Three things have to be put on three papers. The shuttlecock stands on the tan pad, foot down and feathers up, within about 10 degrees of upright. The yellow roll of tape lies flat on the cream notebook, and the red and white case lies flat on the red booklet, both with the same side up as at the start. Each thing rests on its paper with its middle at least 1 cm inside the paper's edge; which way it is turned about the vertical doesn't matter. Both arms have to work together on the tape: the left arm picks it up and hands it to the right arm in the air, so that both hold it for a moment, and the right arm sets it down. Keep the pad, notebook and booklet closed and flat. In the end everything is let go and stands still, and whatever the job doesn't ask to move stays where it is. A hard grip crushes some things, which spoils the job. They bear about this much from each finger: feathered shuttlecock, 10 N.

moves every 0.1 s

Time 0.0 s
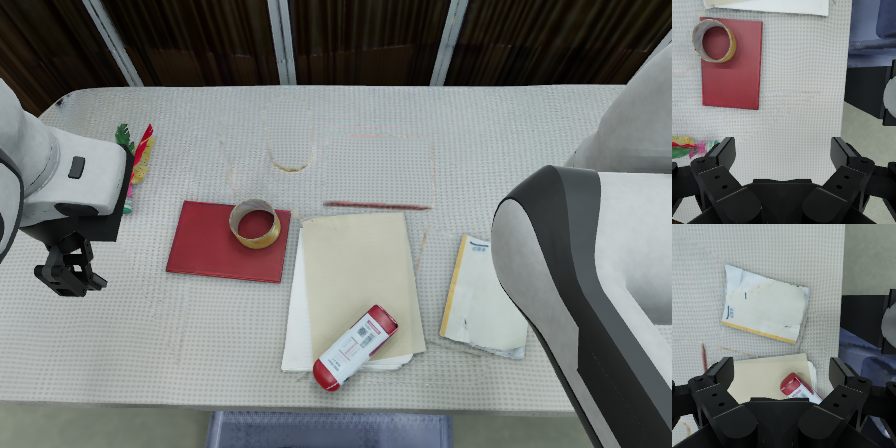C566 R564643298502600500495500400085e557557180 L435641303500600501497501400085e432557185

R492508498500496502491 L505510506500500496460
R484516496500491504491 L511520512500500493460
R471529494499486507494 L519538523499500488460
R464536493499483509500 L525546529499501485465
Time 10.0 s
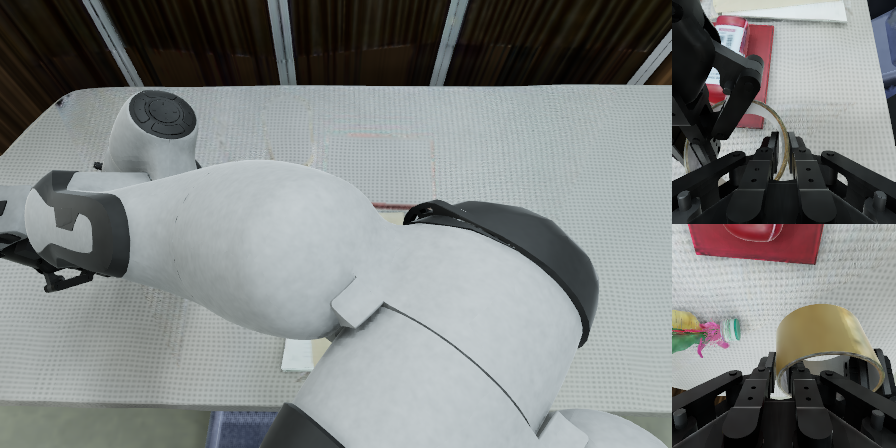C566 R416682331450587502496501400010e517573257 L417682312550586498496500400009e425550232

L500500499500500500524
L500500499500500500524
L493489499500500500523
R499499499 L486478500499500501515
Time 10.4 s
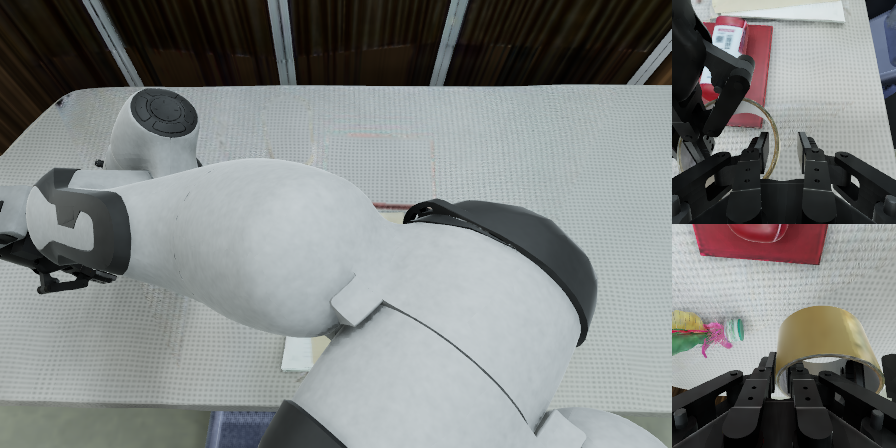C566 R416682332450586503496501400010e517573257 L416680312550586498496500400030e425549231

R500500497 L479466506500505500527
R501501497 L479464510500511500521
R514498498 L485485521499523500518
R527496497 L492503530499533500509
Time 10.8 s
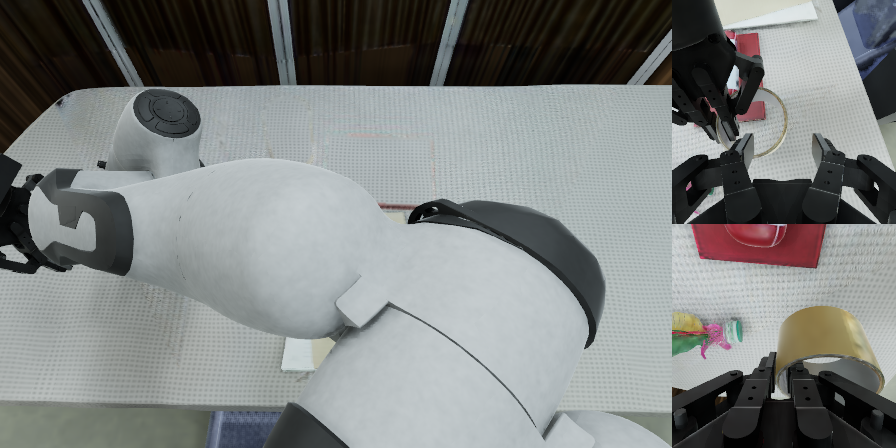C566 R419682331450587503496501400010e519571256 L408670317548587486470501405053e425551235

R549494496501500500491 L495517540498538500500
R558493494 L492517543498539500500
R565494493 L489517542499540499500
R566495493 L490521543499540499500
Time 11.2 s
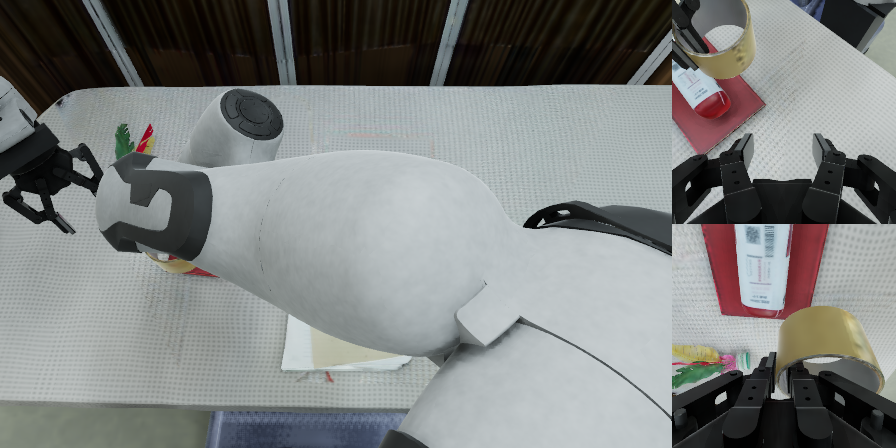C566 R444679329450587504496502400010e531561250 L406679334531586460421500439054e428561264

R566497493501500500491 L492526543499539500500
R566497493 L492526542499539500500
R565499492 L492523534499534500500
R565500493 L494521528499529500500
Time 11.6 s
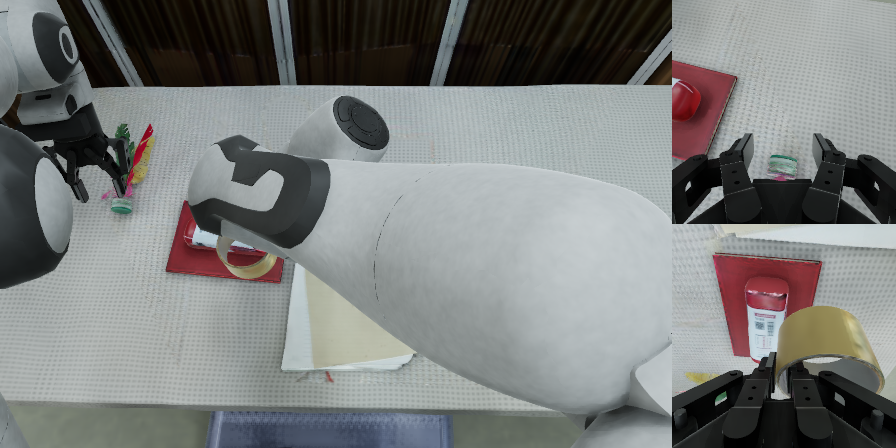C566 R472678327451587505496503400010e543554241 L403690349505585448400500490054e431575282

R565501494 L496514519500520500500
R565502494501499500491 L498510515500513500500
R565503494 L499504507500506499500
R565504494 L500501504
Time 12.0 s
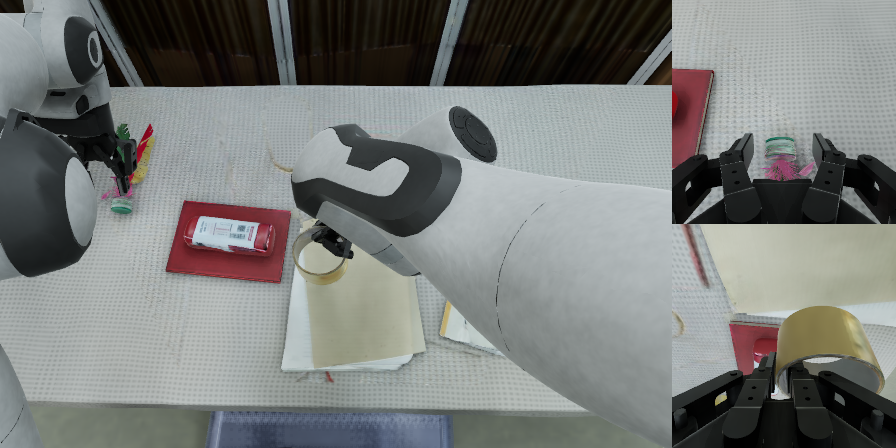C566 R501679324451587506496504400010e551551234 L401694353496585447400500507054e431580286

R564505494501500501491 L502499502e492498498
R565505495 L503499502e492498498
R564507494 L502499502
R564507495 L501499501
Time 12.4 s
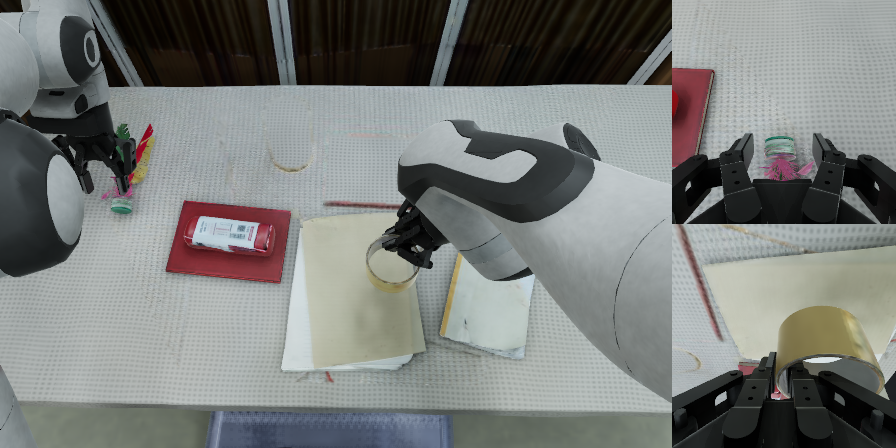C566 R529682321450587507496506400010e558550230 L402694353497585448400500507054e429580285

R564509495 L502499501
R565510494 L501500501
R564513495501499500491
R563515496 Le491499498
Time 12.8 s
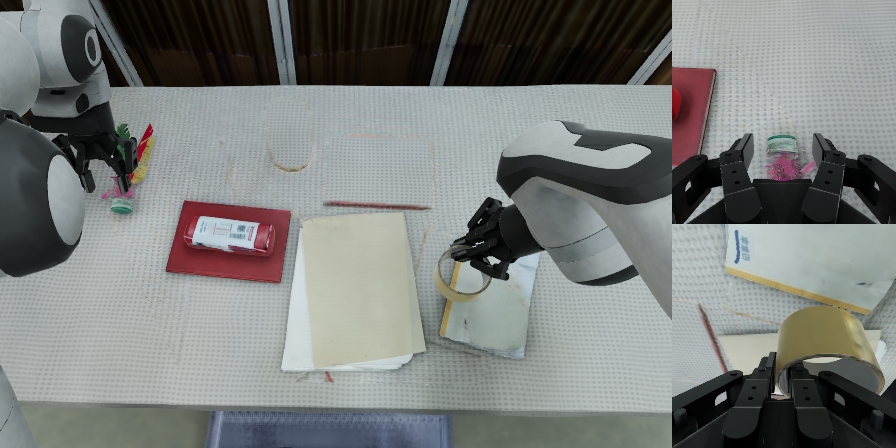C566 R557687318450586508496507400010e563550233 L402694354497585448400501507054e429580285

R553520498 Le491498498
R544524498
R523532500
R509536501 L502500500
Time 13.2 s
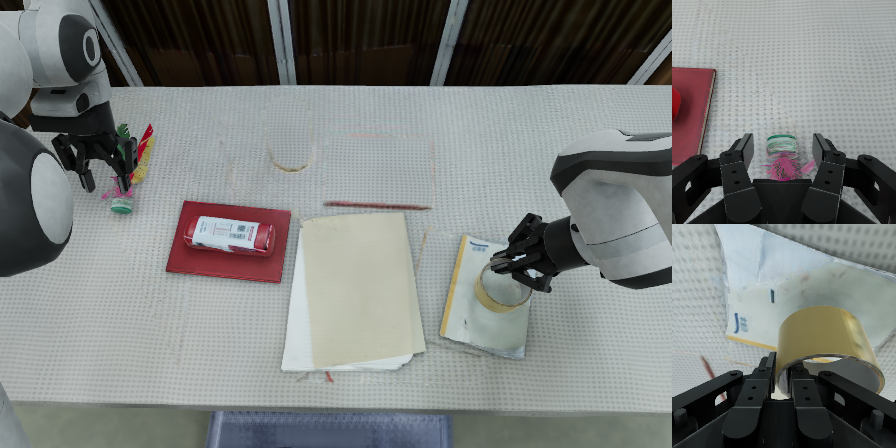C566 R572698316450586507496506400010e566554244 L402694354497585448400500507054e428580285

R500529502
R500519503 L498500499
R500505503501501500524
R500504501501500500524
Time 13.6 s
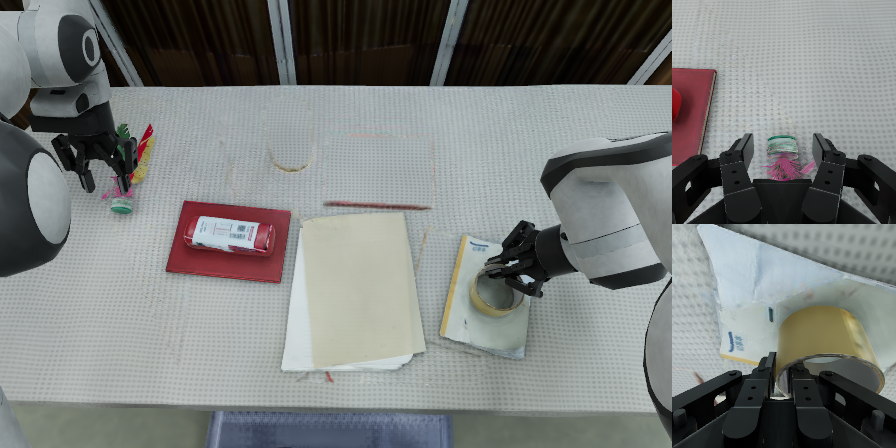C566 R572704317450586508496507400016e566557251 L402694354497585448400501507054e427580285

R500503500500500500522 Le494499498
R500502500500500500513 Le493499498
hold
hold
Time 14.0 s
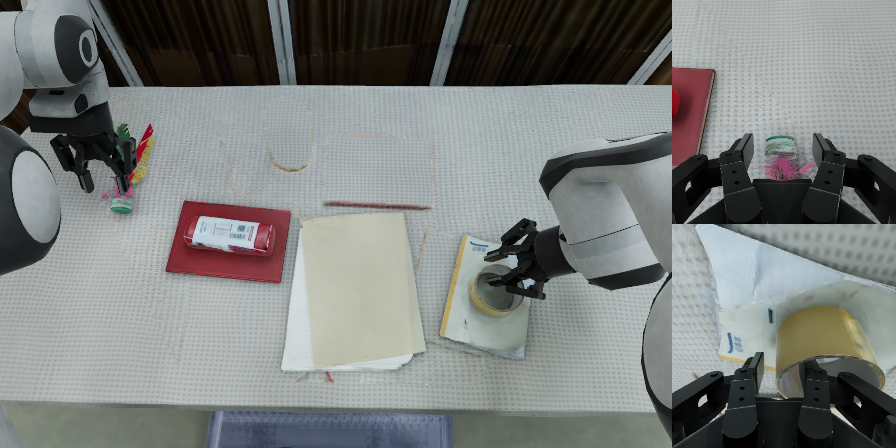C566 R572705317450586508496507400033e566557251 L402694354497585448400500507054e425579285

hold
hold
hold
hold
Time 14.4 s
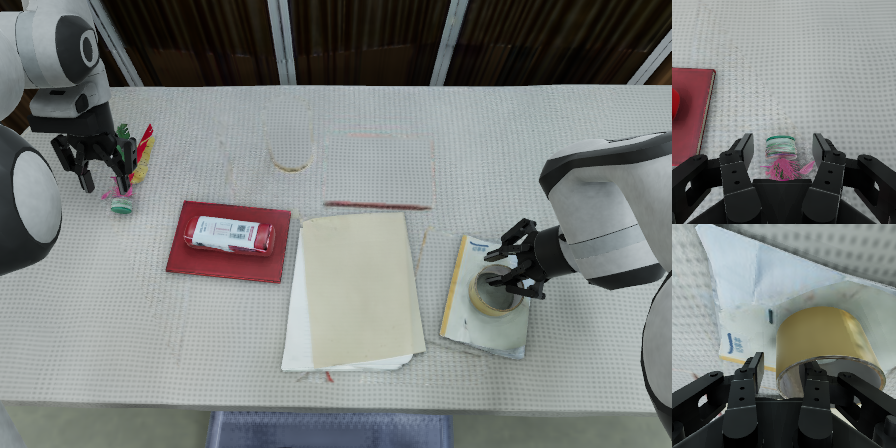C566 R572705317450586508496507400033e566557251 L402694354497585448400500507054e426579285

hold
hold
hold
hold
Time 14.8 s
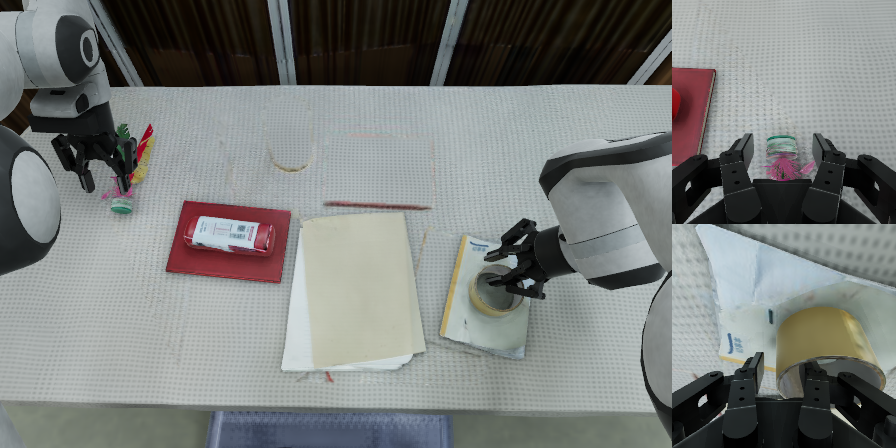C566 R572705317450586508496507400033e566557250 L402694354497585448400500507054e425580285

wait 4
R506488499 L501511500498498501500
R513477498 L501522499495497501500
R523458495499501499500 L501533500495497500500
R528449491498502497500 L501534502496497499500
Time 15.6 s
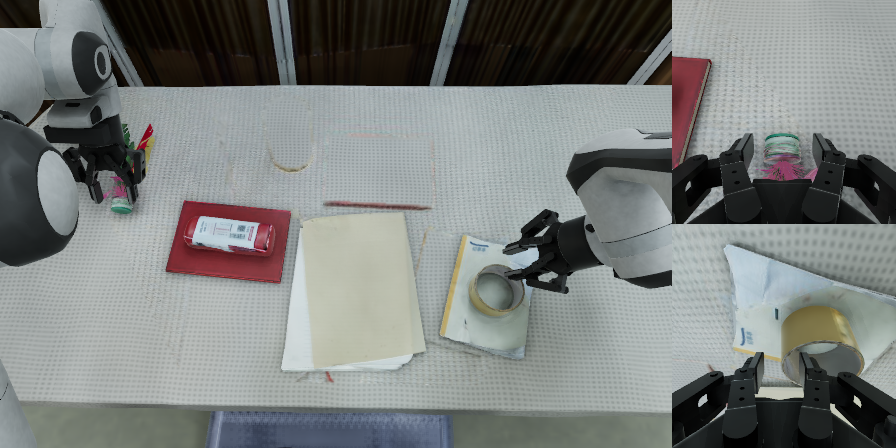C566 R579693317452587509495507400033e567553241 L402704353498582443400500503054e425586290

R531445487497505493500 L501522501
R532446484496507491500 L500514502
R534449481496508489500 L501505502
R537451481496508490500 L501502501
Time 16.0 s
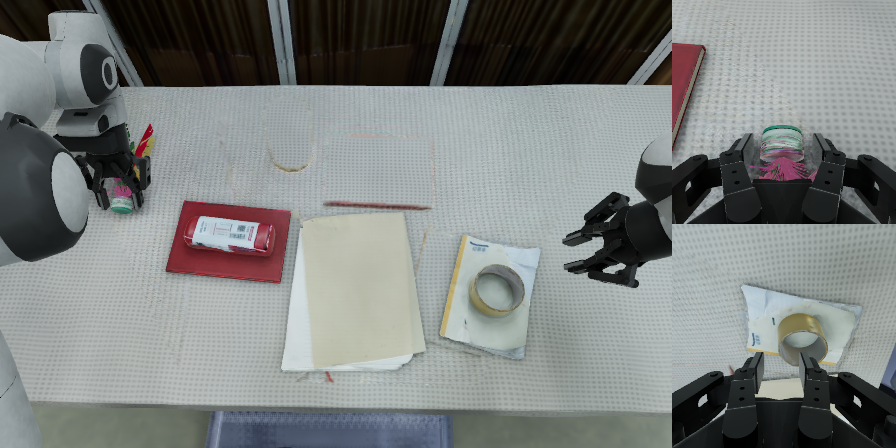C566 R594671311465593510485505401033e566549218 L402709353499581442400500502054e424590292

R534460483495507490500 L501501501501500500481
R529468485495507491500 L500501501501500500481
R520480491496505493500 L501500500500500500484e494499499
R514486492497503495500 L501500500500500500493e494500499
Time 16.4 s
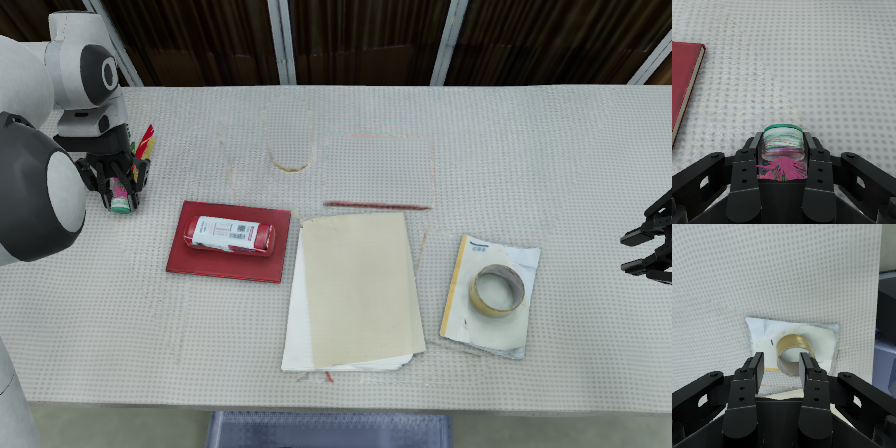C566 R605658306476597507477502403033e564549208 L403709353499582442400500502034e424590292

R507494495498502498500
R501498498
R498500498
hold
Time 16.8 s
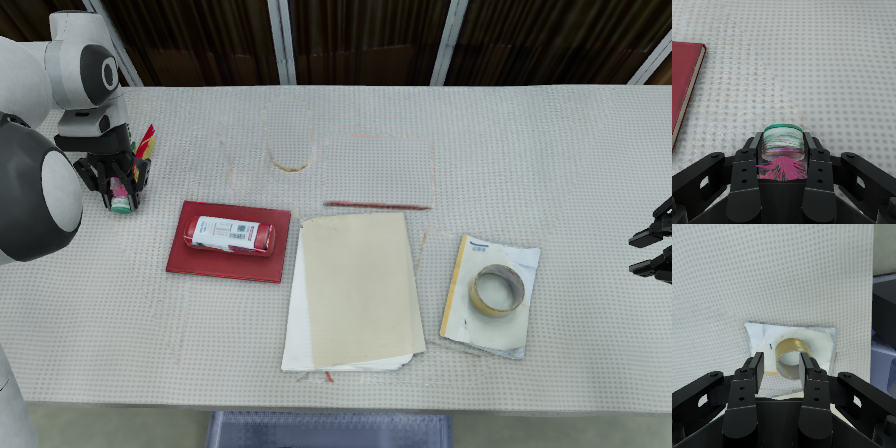C566 R607657305478597506476501403033e563549207 L403709353499582442400500502034e423590292

hold
hold
hold
hold
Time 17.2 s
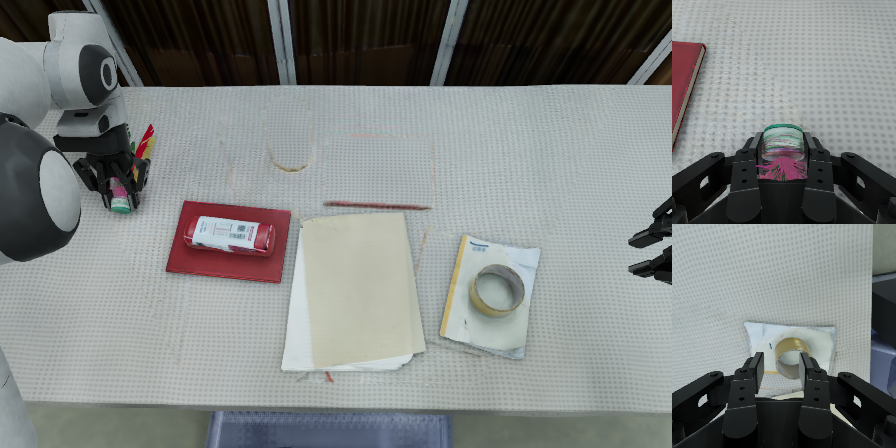C566 R606657305477597506475501403033e563549207 L403709353499582443400500502034e423590291

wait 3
L499491500
L499483500
L500473499
L500472499
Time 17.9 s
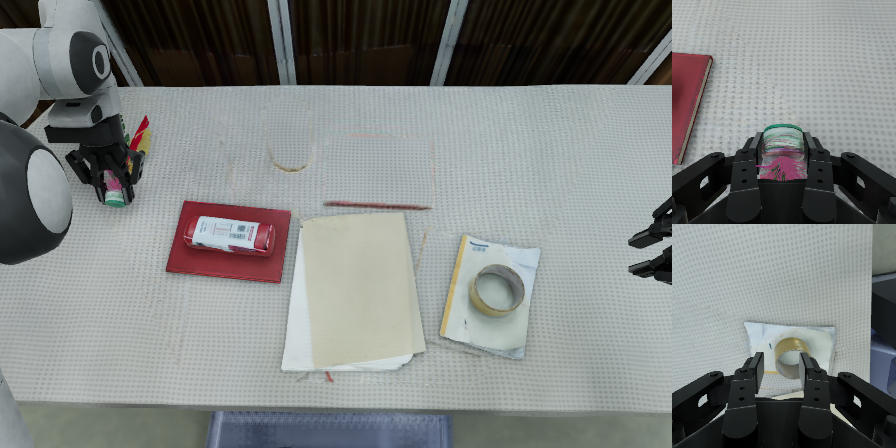C566 R606657305478597506475501403033e563549207 L402702353499582443400500502034e423586289

L500480499
L500487499
L500495499
L500497499
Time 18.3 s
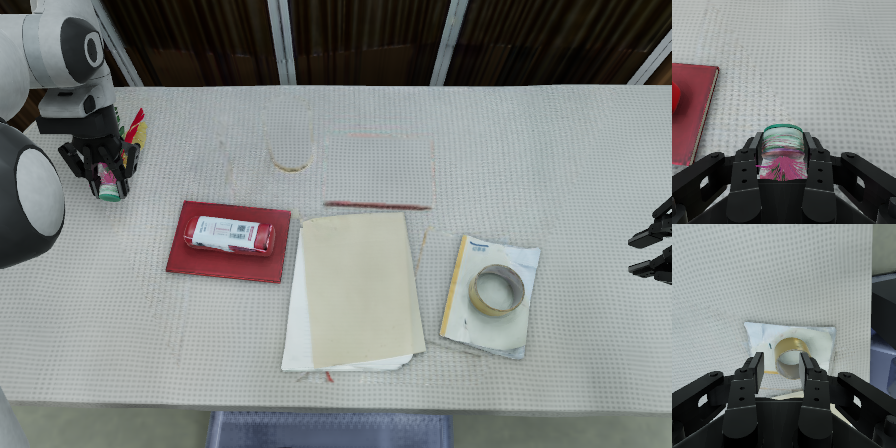C566 R606657305478597506475501403033e563549207 L402697353499582443400500502034e424583287

hold
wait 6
L511494497504497501500
L521487495508494501500
L541478488516489503500
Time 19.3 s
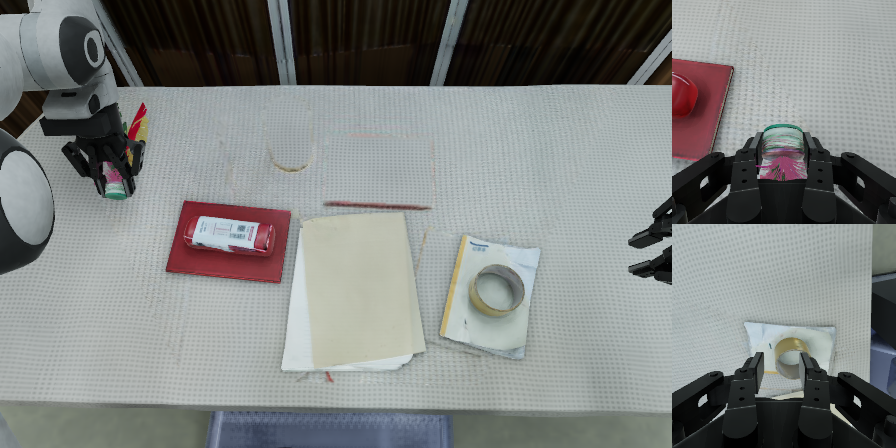C566 R606657305478597506475501403033e563549207 L409693352501587450400498495034e426576281

L552475483521486504500
L562478478524485506500
L563482478523484507500
L564488481523485508500
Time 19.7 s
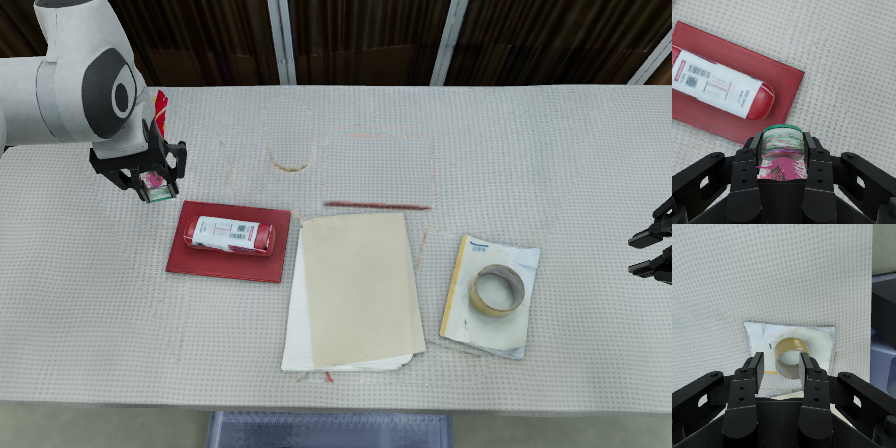C566 R606657305478597506475501403033e563549207 L434683344501598482404496472034e434556256

L564492481522485509500
L560496481520485510500
L556499483518486510500
L548501487516488509500
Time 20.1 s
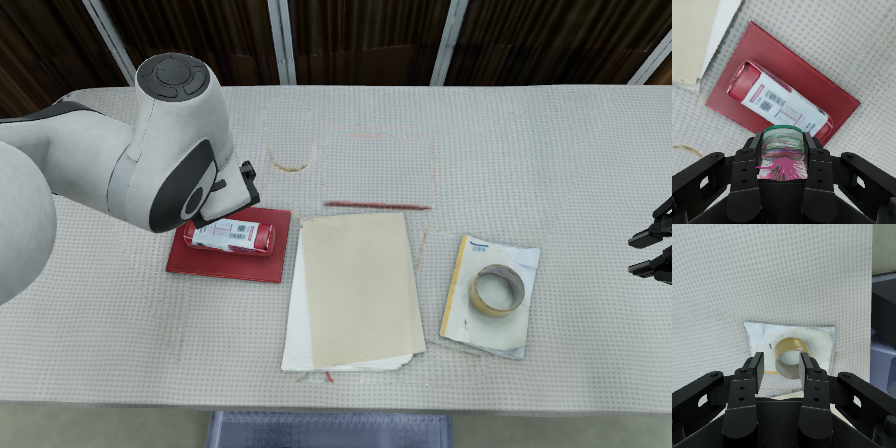C566 R606657305478597506475501403033e563549207 L459680336489599509413495451034e439551239

L545502488515489509500
L543504488514489509500
L542504489514489509500
L545508488514489511500
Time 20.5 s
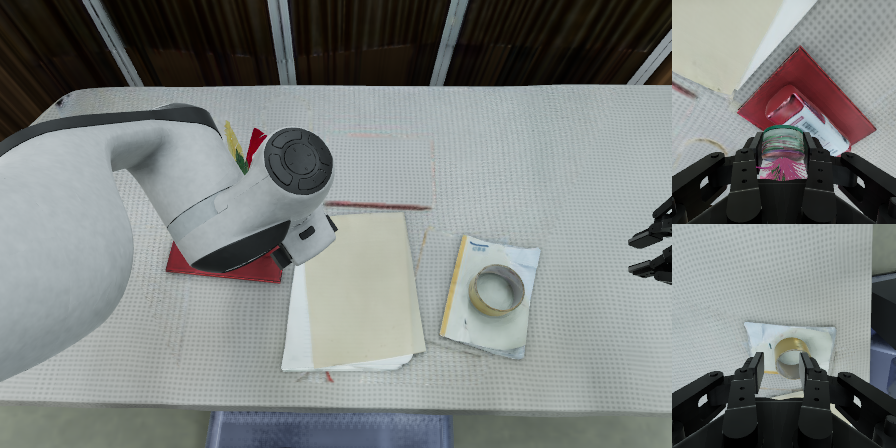C566 R606657305478597506475501403033e563549207 L477682330474593526422496437034e444551239

L548510488515488512500
L554516487516486514500
L558521486517484516500
L553531488515485516500
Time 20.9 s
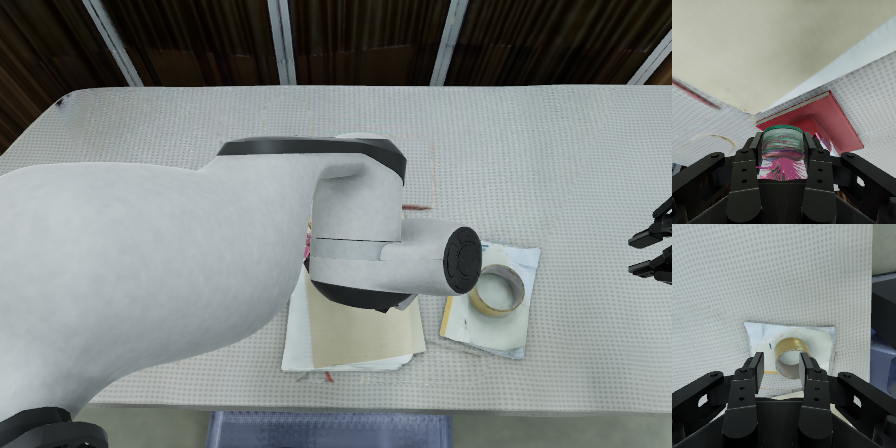C566 R606657305478597506475501403033e563549207 L500689322449577539438498422034e457559252

L546538491512487515500
L523540498507492508500
L511537502503497503500
L499524503
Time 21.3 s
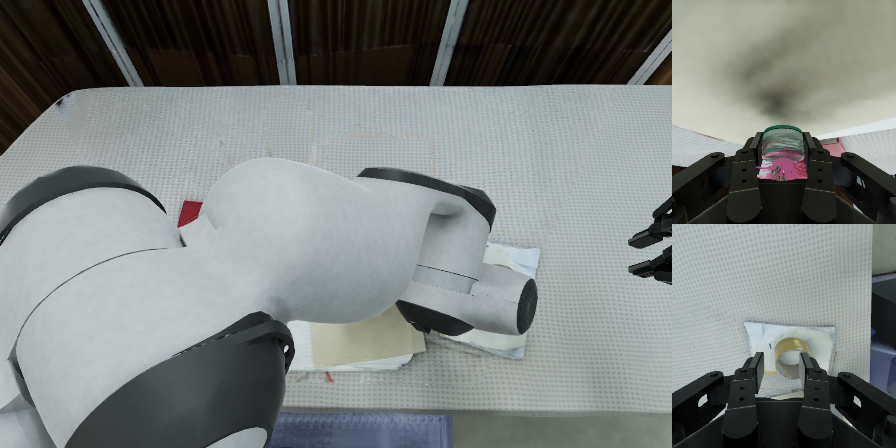C566 R606657305478597506475501403033e563549207 L509705320437566540446499416034e474574265

L500517501
L503509500
L502503499
L502502500
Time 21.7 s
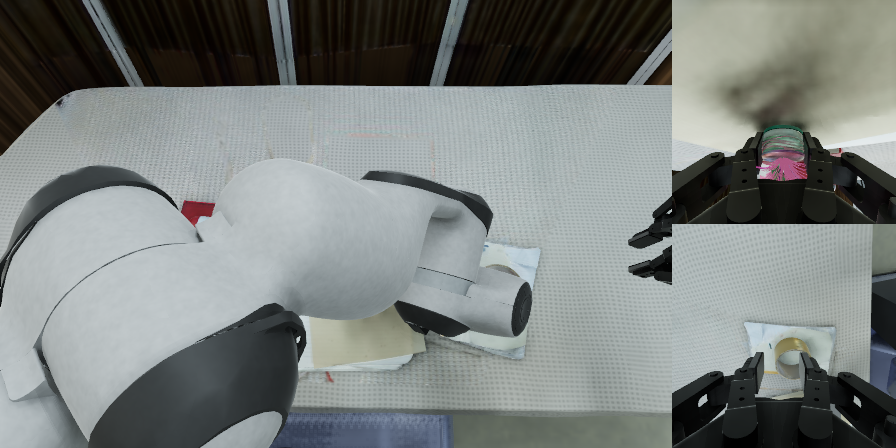C566 R606657305478597506475501403033e563549207 L509708320437566540446500416034e475576266

L502502500
L501502500
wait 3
L501502500500499500522
L501502500499500500522
L501501500500500500519
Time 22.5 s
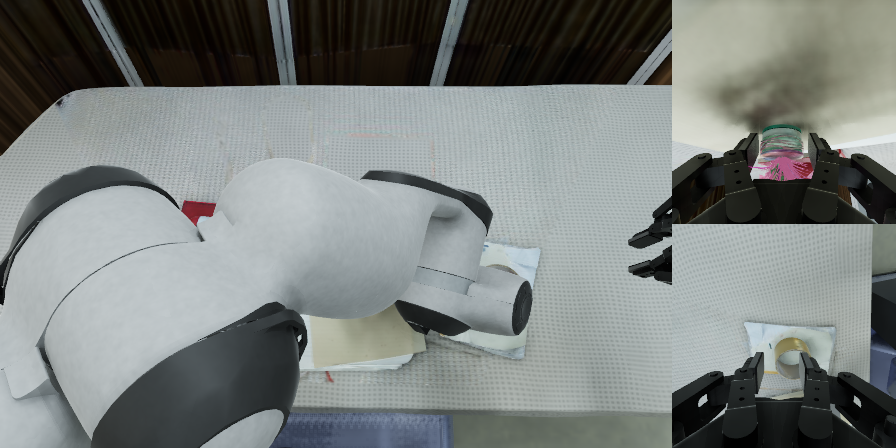C566 R606657305478597506475501403033e563549207 L509708320437567540446499416050e475576266

L501500500500500499510
L510493494
L520487488
L534474479
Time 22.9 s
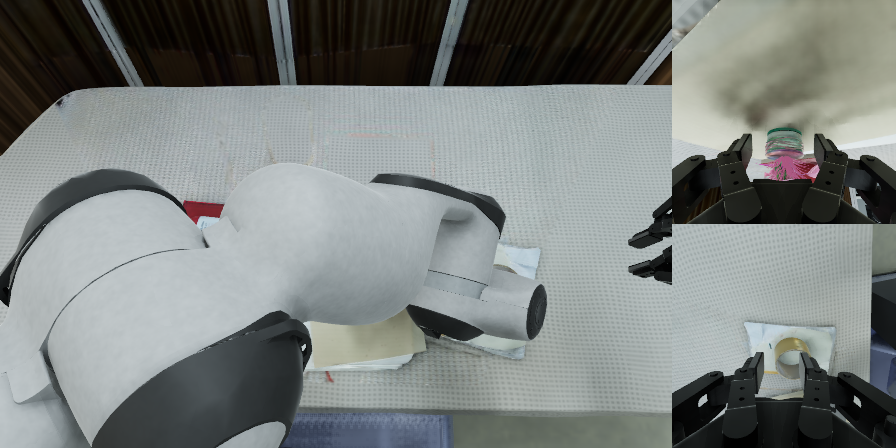C566 R606657305478597506475501403033e563549207 L515705317438568540446500416056e476576265

L540465474
L533461478
L523461485
L510471493
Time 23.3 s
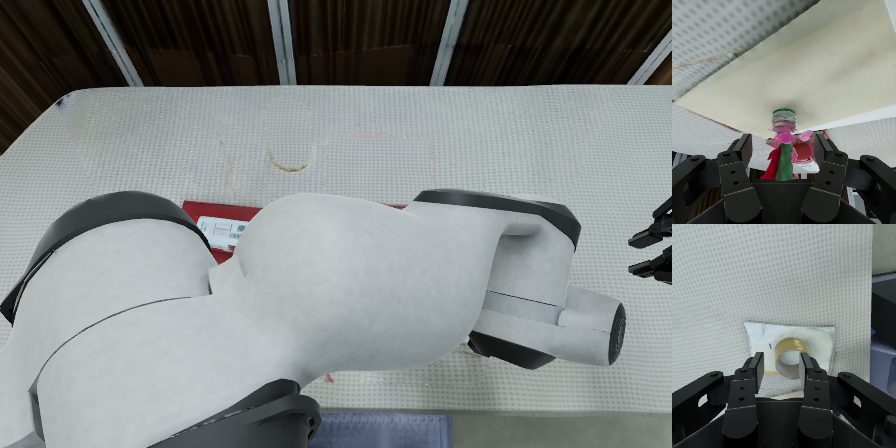C566 R606657305478597506475501403033e563549207 L528691309438567540446500416056e478573259

L507479495
L502491496
L500496498
L498498500
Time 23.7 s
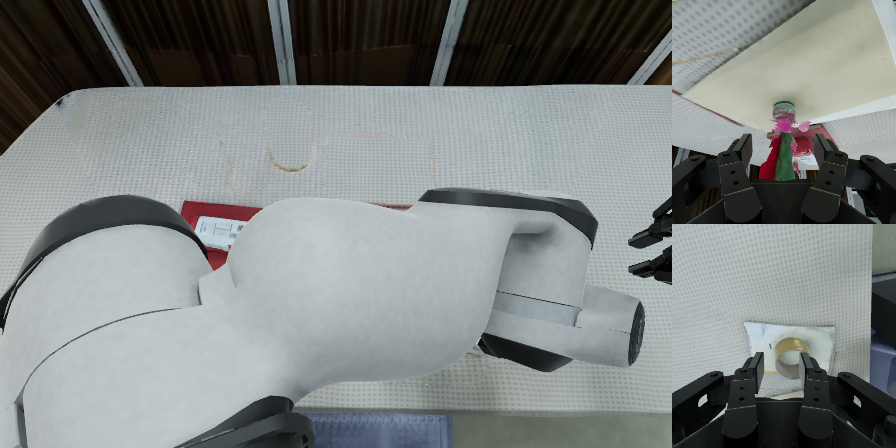C566 R606657305478597506475501403033e563549207 L529687308437567540446500416056e478571257

L498498500
hold
hold
hold
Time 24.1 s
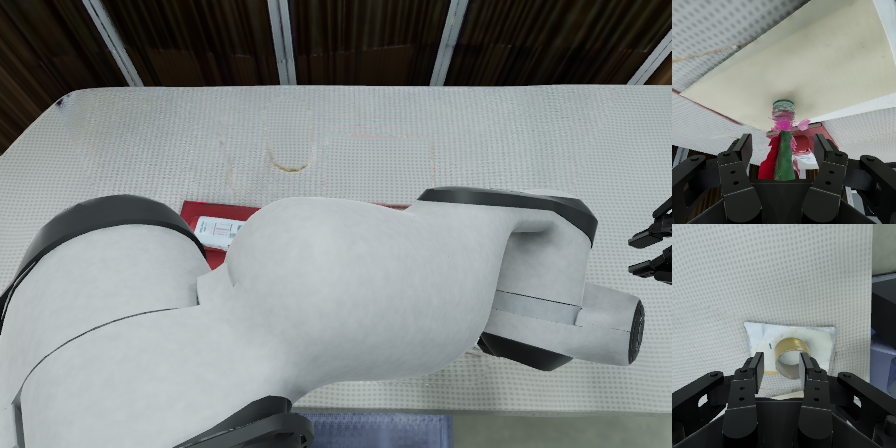C566 R606657305478597506475501403033e563549207 L529687308437567540446500416056e478571257

hold
hold
hold
hold
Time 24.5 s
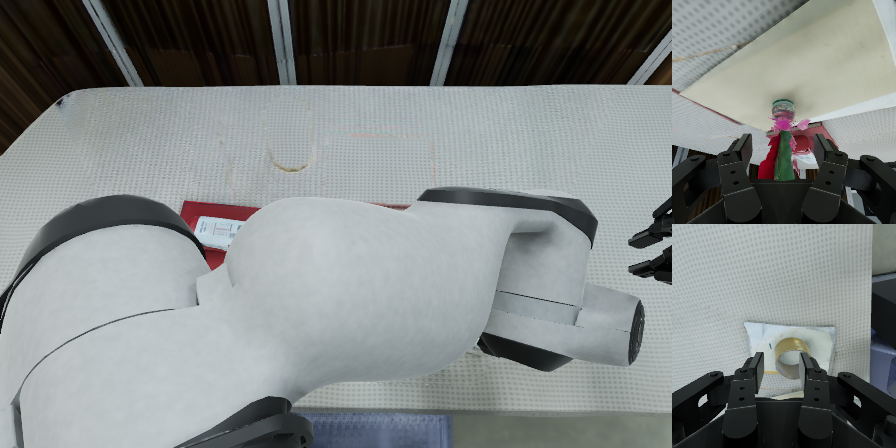C566 R606657305478597506475501403033e563549207 L529687308437567540446500416056e478571257

hold
hold
hold
hold
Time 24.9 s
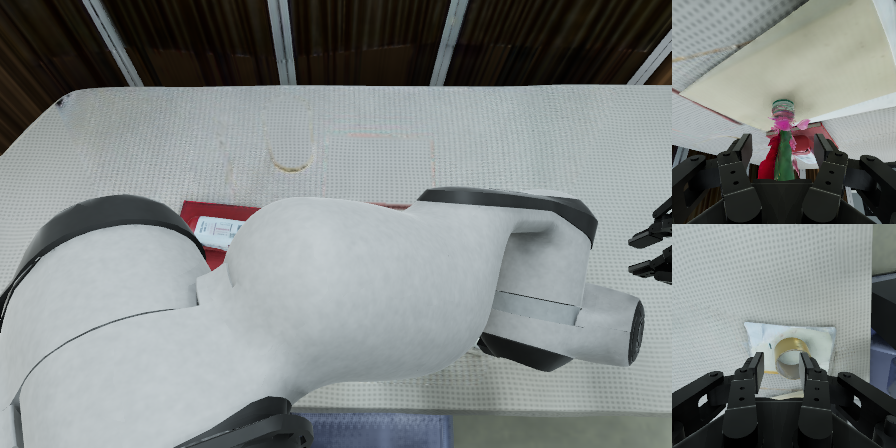C566 R606657305478597506475501403033e563549207 L529687308437567540446500416056e478571257

hold
hold
hold
hold
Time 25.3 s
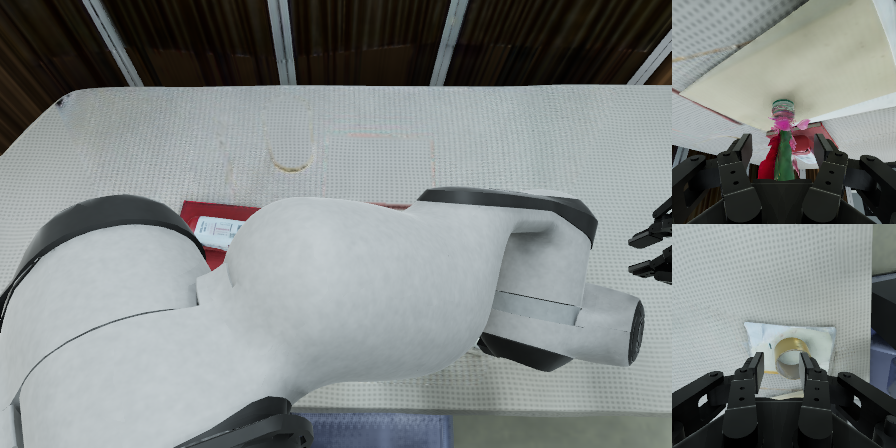C566 R606657305478597506475501403033e563549207 L529687308437567540446500416056e478571257

done
